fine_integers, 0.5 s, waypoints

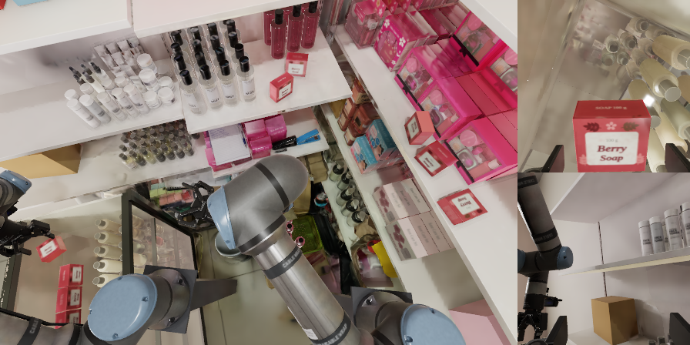R 292 327 227, 26 94 23, 97 -25 -8, 88. L 113 866 55, -18 -19 -97, 71 -70 0, 87. Camera 77 2 937, 41 8 -91, 10 -99 -5
29176,32684,22738,-12241,-8592,-14628,8760,11254,86579,5506,27824,11585,-3659,8719

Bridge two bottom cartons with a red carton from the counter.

29168,32689,22745,-12235,-8591,-14632,8731,10454,85891,1857,27811,11611,-3657,4760
